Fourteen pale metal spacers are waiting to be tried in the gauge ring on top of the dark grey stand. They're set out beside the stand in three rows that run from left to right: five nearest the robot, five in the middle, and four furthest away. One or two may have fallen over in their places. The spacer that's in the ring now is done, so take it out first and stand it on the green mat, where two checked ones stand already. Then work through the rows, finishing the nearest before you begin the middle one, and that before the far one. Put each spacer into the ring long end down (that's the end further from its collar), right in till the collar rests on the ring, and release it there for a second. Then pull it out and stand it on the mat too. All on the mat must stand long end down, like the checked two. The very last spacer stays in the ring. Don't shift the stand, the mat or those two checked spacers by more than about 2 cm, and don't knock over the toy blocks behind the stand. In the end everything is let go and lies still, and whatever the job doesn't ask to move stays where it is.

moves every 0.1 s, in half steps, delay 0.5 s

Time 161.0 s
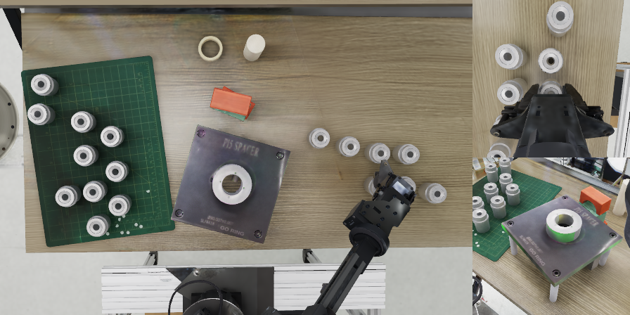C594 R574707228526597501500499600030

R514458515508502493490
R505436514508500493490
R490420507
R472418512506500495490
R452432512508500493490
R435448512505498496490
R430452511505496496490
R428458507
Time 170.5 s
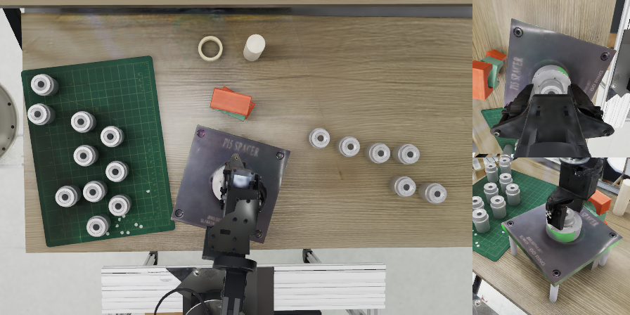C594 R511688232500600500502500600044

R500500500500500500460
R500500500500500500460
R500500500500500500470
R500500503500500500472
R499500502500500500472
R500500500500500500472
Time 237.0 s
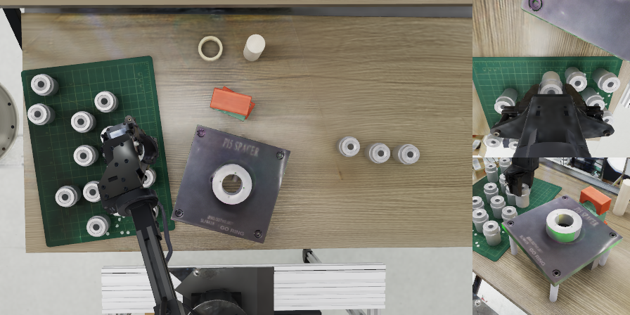C594 R475699245501600497487503599030

R494512501
R496514499
R497514500
R497514500
R494508501
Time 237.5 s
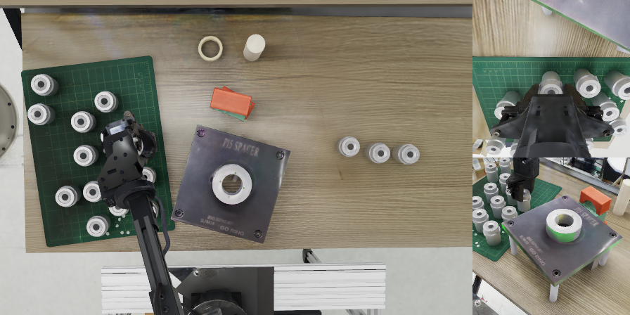C594 R474704247500600499487501599030

R494504501
R496502502
R496502502
R496502502
R494502501
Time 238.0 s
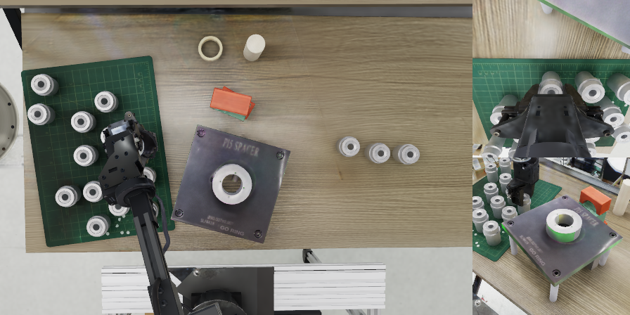C594 R474707247500600499487501599030

R496500502
R496500502
R496500502
hold
R496500502502500501514
R496500502502500501510
R497500500500500500508
R501500496
R502500497
hold
R502472507502500501500
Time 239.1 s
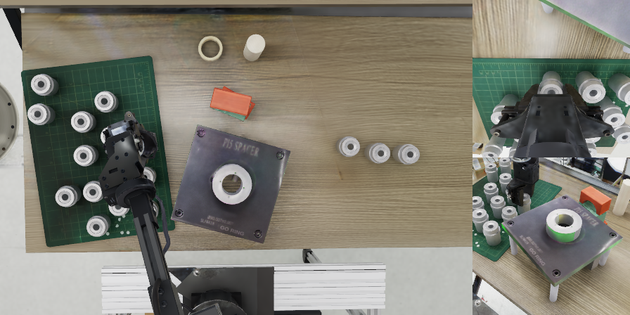C594 R474707247499600501487499599035

R504444515508500503500
R516436512508502503500
R527432510506502502500
R549446504504502501505
R570458506504504501505
R579466503503506500500
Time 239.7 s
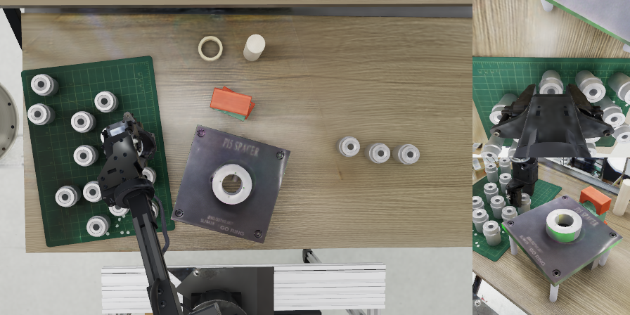C594 R473707247500600500486500599039

R580468502503506500500
R582468500
R584470497500506500500
R582472496500508500500
R581474497500508500500
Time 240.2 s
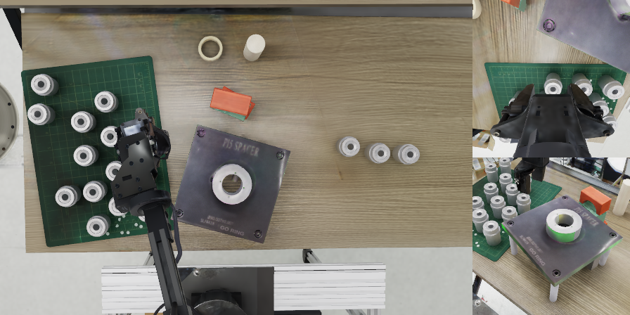C594 R481695249499600503487497599044

R581480497500506500500
R584488497500506500500
R585492495500506500500
R585494495500508500500
R585498495501508498500
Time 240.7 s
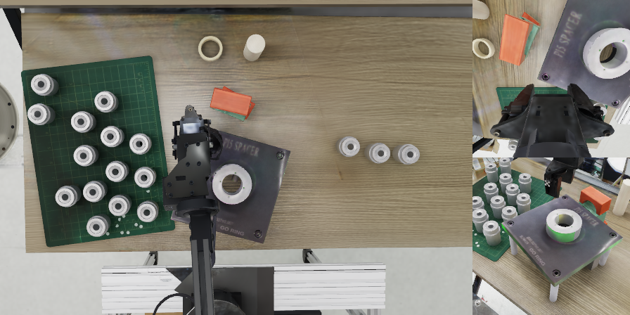C594 R499690249499600503490497599044

R584502497501506498500
R584512497498506499500
R584516497498506499500
R584516494500506500500
R584516494500506500500
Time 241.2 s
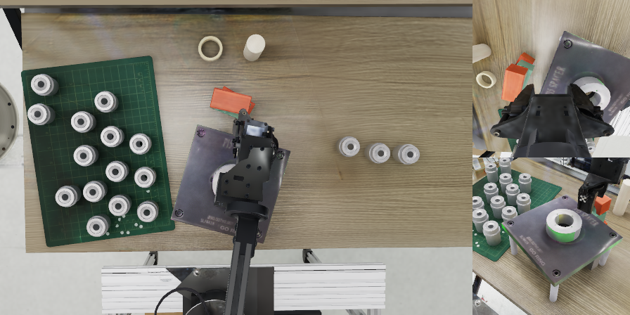C594 R517688247500600501492499600044

R585516495501506498500
R584516497501506498500
R585518495500506497500
R581516495500506497500
R555510496
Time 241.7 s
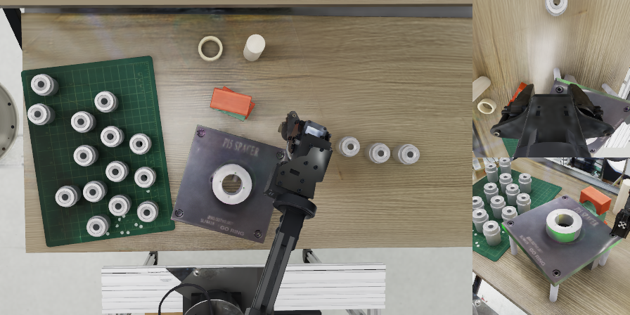C594 R534692246499600499495501600044

R545512496
R542514496
R542516496501502498500
R535512496
R526512499
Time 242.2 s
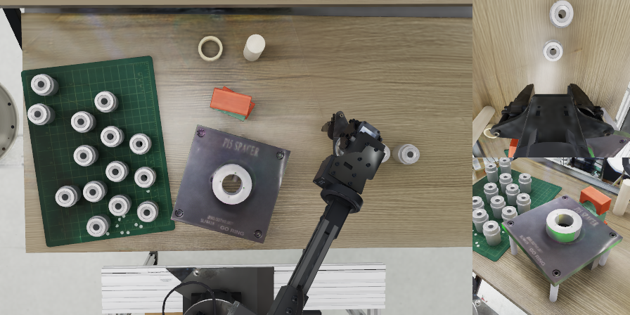C594 R550696246499600499499501600044

R517512497
R512514497
R511514495
R511514495
R510514497
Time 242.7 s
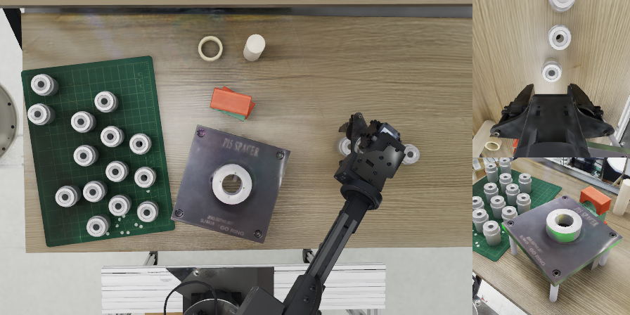C594 R557699246499600498500502600044

R510510497
R510504497
R510500497
R508498496
R508498496
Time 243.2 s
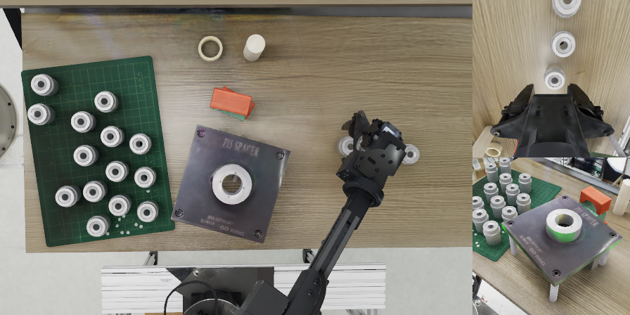C594 R559702247500600500500500600044

R508498496
R507498498
R504498498
hold
hold
hold
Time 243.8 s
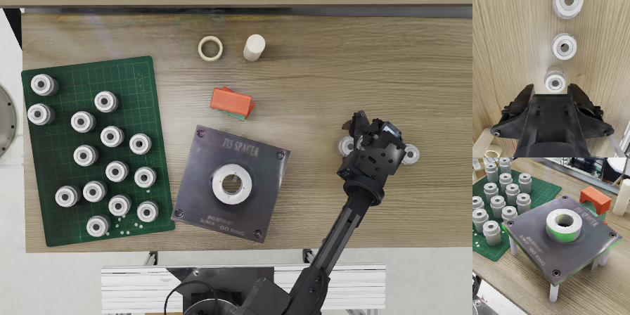C594 R559703247500600500500500600044

R500516493
R499534487499502502500
R495532486
R496522492
R497510498499500502460
R498506499499500502460
R500506497497500500471
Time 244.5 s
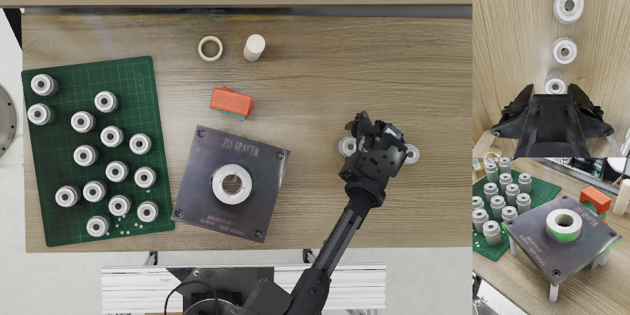C594 R560704246502600502500498600044

R498506496497500500472
R497506498499500502472
R497504498499500502472
R502482507502498497490
R509460519508498493490
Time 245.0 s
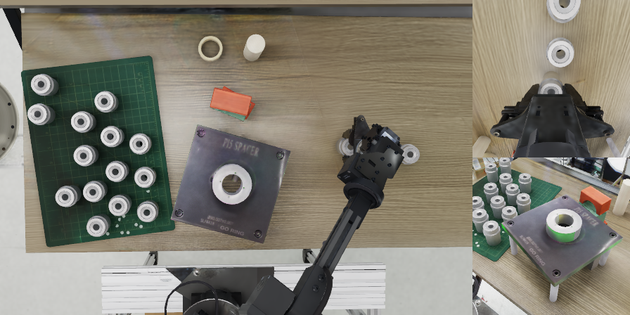C594 R560707245501600501501499600029

R499438514506498495490
R488424503
R468418499505500496490
R452426495508500496490
R438438490505500496490
R431444486
R429446488
R431442486504498498490
R431446486
R431448486
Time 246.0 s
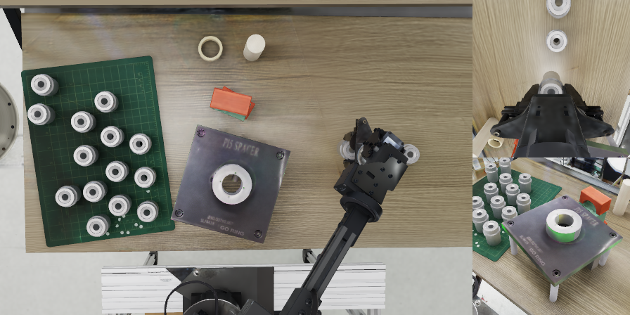C594 R556695244502600503501497600029

R429452485
R427456484
R426458483506496499490
R427456481
R430460481
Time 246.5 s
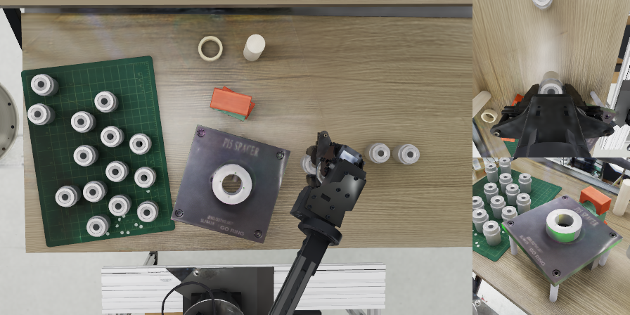C594 R540687239500600501502499600029

R437464484
R449470488
R458478489
R464484488
R468486489
